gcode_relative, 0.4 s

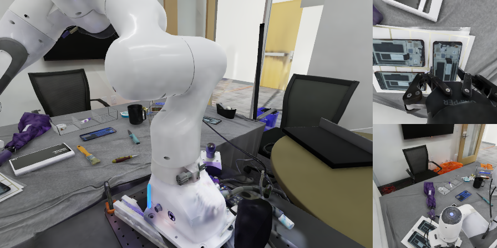R 402 441 10, 0 0 -100, -90 -43 0, 76. Camera -315 224 433, 72 -58 -38, -63 -78 0

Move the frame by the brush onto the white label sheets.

G91 G1 X-0.2 Y0.3 Z-0.3 A0.0 B0.0 C0.0 S55.8
